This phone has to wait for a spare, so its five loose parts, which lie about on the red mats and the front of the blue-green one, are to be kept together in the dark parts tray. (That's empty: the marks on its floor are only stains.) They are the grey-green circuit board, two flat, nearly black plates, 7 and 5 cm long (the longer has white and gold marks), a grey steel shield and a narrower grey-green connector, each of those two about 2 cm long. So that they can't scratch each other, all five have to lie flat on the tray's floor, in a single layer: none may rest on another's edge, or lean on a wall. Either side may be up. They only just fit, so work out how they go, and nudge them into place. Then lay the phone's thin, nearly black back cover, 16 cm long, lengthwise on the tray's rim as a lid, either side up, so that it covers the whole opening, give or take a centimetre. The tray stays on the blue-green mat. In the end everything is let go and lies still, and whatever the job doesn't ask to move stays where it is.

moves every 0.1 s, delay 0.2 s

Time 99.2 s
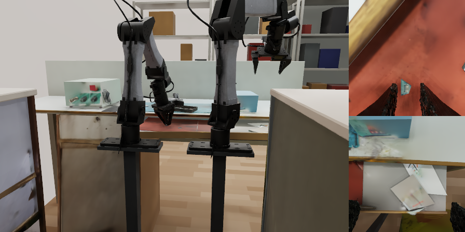C513 R595517518503587549599504487094 L493578536521597514557499418026

L501504501
L501504500
L501504500500501501495
L501504500500501501495
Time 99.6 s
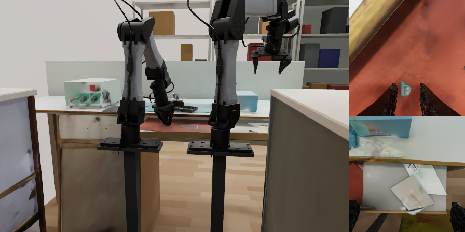C513 R595517518503587549599504487094 L494578536522596515557500418026

L501504499499501501495
L500504498499500501495
L499504498499500501495
L499504497498500501495
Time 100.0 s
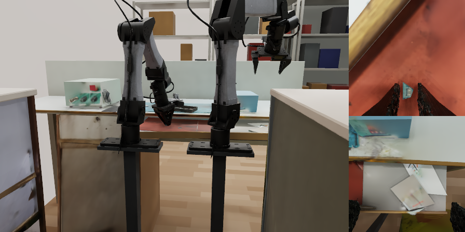C513 R595517518503587549599504487094 L494578537522596516558501418019

L499503496498500501495
L500503496498500500495
L500503495497500500495
L500503494497500500495
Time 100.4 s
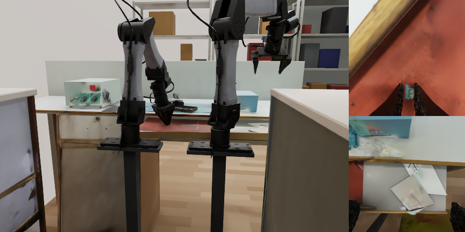C513 R595517518503587549599504487094 L493578538521596518558502418011

L500503494497500500495
L500503494497500500495
L500503495497500500495
L500503495497500500495
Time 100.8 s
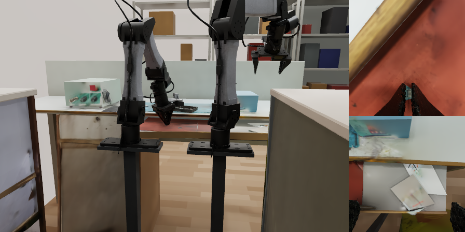C513 R595517518503587549599504487094 L493578538521596518558503418009

L500503495497500500508
L501503495
L500503495
L500503495
L500503495
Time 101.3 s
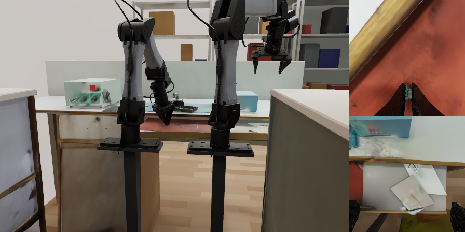C513 R595517518503587549599504487094 L493578538521596518558502418009

L500503495
L500503495
L500503495
L500503495
L500503495
L500503495
L500503495
L500503495
L500491495
L500479495
L500460495
L501442497
L503427502
L502420500503500498500
L510435506503493498500
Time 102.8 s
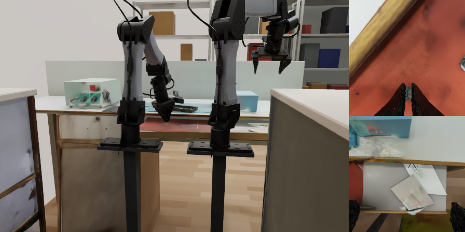C513 R595517518503587549599504487094 L493569538520597514558500418009

L518451512502486497500
L524466519502480497500
L524475525502475498500
L520482530502472499500
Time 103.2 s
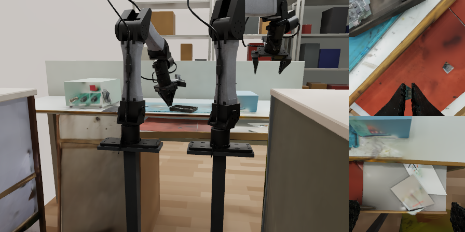C513 R595517518503587549599504487094 L500554544522596519565500424009

L518484532503471500500
L517487533505471500500
L515489531506473500500
L511490527506477500500
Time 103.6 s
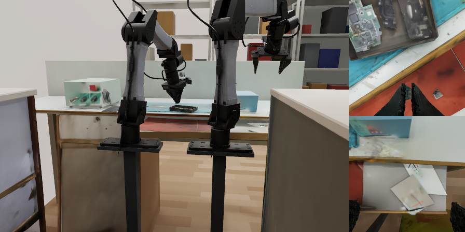C513 R595517518503587549599504487094 L507555550519596521579498439009

L509490526507481500500
L508488526509484499500
L508487525510486499500
L508486524510489499500
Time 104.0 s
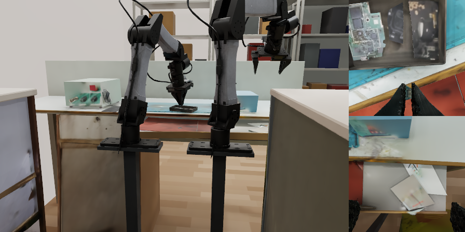C513 R595517518503587549599504487094 L511559554513597521589498454009

L508485524510490499500
L508484523510491499500
L508484522510492499500
L508484522509492499500
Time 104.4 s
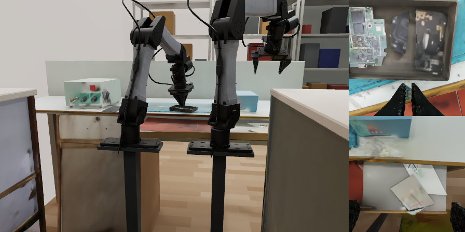C513 R595517518503587549599504487094 L512561556511597523592499461009

L507483521509493499500
L506482519509494499500
L504480517509496499500
L503480515509497499500
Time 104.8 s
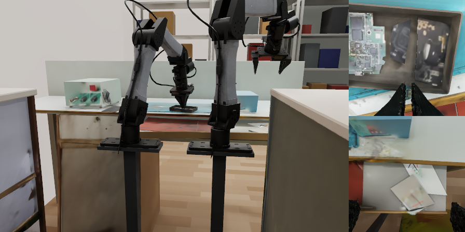C513 R595517518503587549599504487094 L514562558510597524594499465009

L503480515509497499500
L503481515509497500500
L503482513508498499500
L503484510506499499500
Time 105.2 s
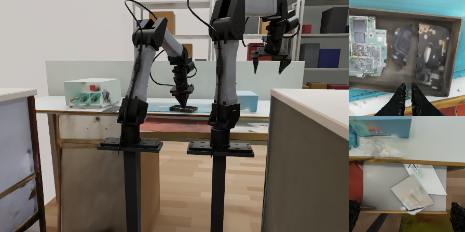C513 R595517518503587549599504487094 L514561560509596526594500466009

L501489505504499499500
L500491502
L500494500
L500494499
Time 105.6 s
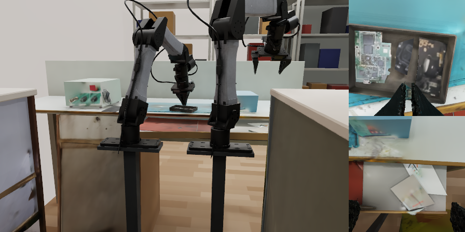C513 R595517518503587549599504487094 L514559562509595530595502468009

L500494499
L500495499
hold
L500502499
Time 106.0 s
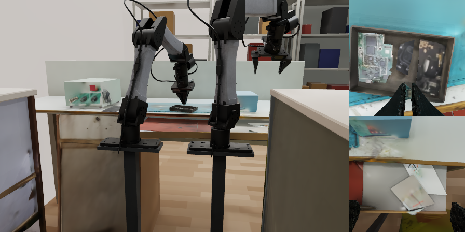C513 R595517518503587549599504487094 L514557563510594532595501468009

L500503498
L500503498
L500503499
L500503499
L500503499
L500503499
L500503499
L500503499
L499508499498499501500
L499513499497497501500
L499514498497497501500
L499517499496497502500
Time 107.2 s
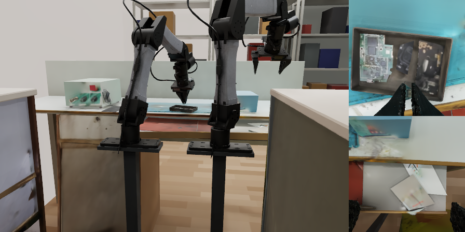C513 R595517518503587549599504487094 L515557563510594532595501468009

L499520498496498502500
L498523498495499503500
L498522499495499503500
L498524499495499503500
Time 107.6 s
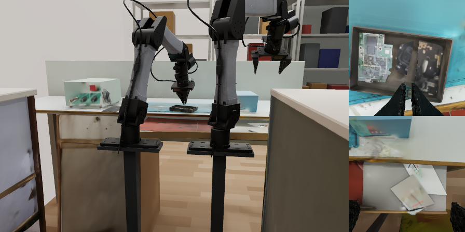C513 R595517518503587549599504487094 L515558563510594532595501470009

L498523499495499503500
L498521499496499503500
L498518499496499502500
L498516499497499502500
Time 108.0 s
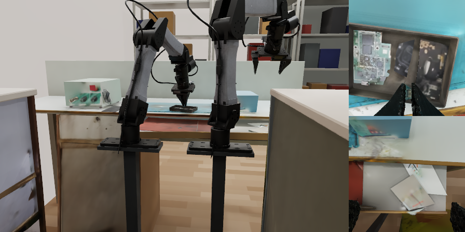C513 R595517518503587549599504487094 L515561562508595530595501470009

L498515499497499502500
L498515498497499502500
L498515498496499502500
L497516498496499502500
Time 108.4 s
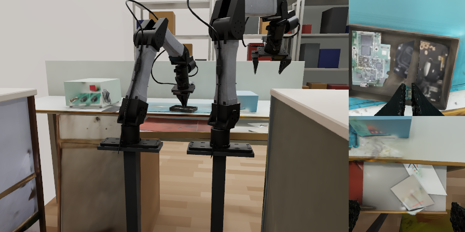C513 R595517518503587549599504487094 L515561563509595530595501470009

L497514498497499502500
L498508498
L498503499
hold
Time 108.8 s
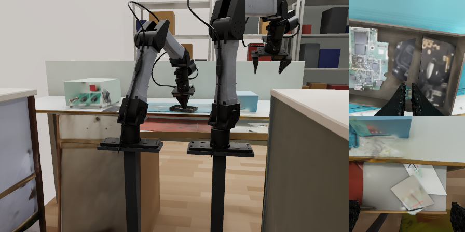C513 R595517518503587549599504487094 L515565562507596527595501470009

hold
L499500500500500501514
L499500500500500501505
hold
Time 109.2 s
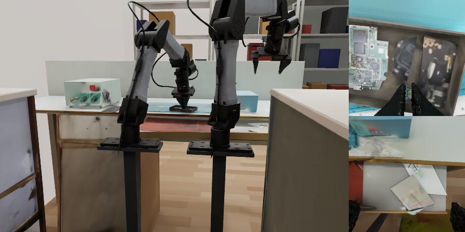C513 R595517518503587549599504487094 L514565562507596527596502470016

hold
hold
hold
hold
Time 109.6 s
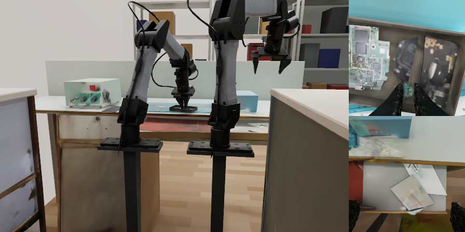C513 R595517518503587549599504487094 L514565562506596528596502471014

L501488501502500498500
L502476502505500497500
L502468503507500496500
L502461503509500495500
L502454503510500494500
L502451503511500494500
L499461487506498496507
L496472471501496498507
L494480462497495500500
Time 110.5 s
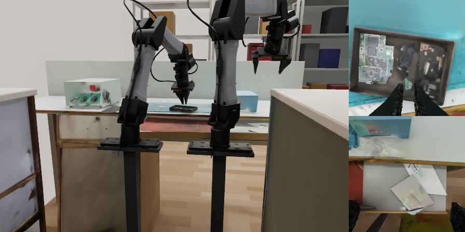C513 R595517518503587549599504487094 L515555562510593535596500472019

L491485455494495501507
L489487453493493501507
L488487455494493501500
L488492454494493501506
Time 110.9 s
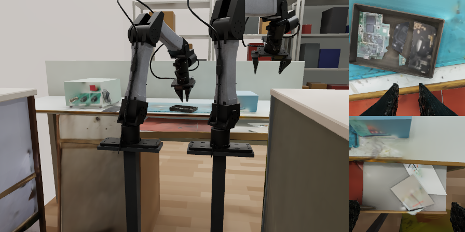C513 R595517518503587549599504487094 L514554552508595531597500475027

L488497453493492501506
L488500458494493501500
L489510465495494501500
L490517472496495501500
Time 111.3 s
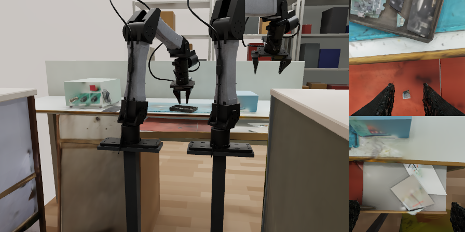C513 R595517518503587549599504487094 L512555539505597524598500480032

L492520477498495500500
L497510488501496498500
L501505495503497497500
L503502499504498496500
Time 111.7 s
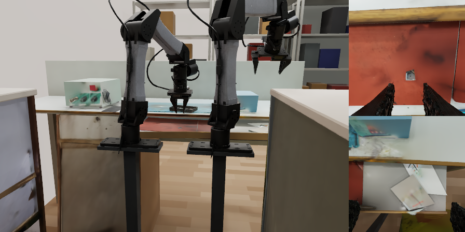C513 R595517518503587549599504487094 L508565529499599515599503485032

L502503497504498497500
L502503496503499497500
L502501498503499497500
L502499499503499497500
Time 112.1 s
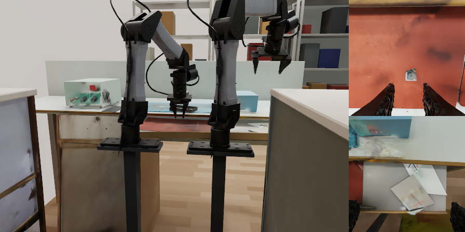C513 R595517518503587549599504487094 L508569527499599515599503486032

L502499499503499497500
L502500498502499497500
L502500497502499498500
L502499498502499498500
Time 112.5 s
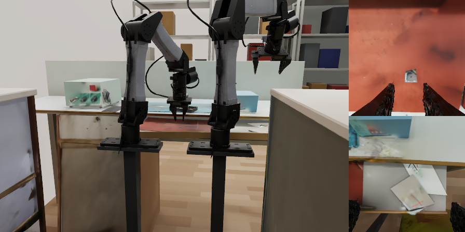C513 R595517518503587549599504487094 L508571526500599515599502487032

L502497499502500498500
L501496500
L501495500
L501495500
